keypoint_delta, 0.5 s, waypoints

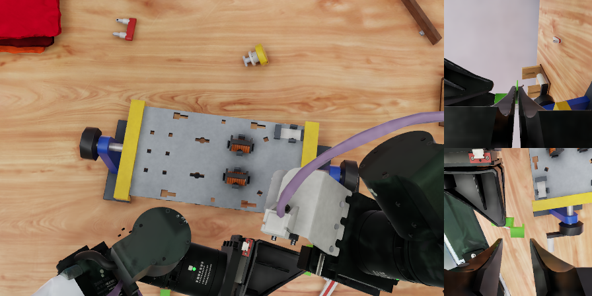R 119 538 25, -50 85 13, 28 2 96, 33. L 89 581 0, 95 18 -27, -17 98 6, 2. Camera 755, 0 97 24, 100 0 0

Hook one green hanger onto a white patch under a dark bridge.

R489514502499500514499497504 L500500500501496500499504500
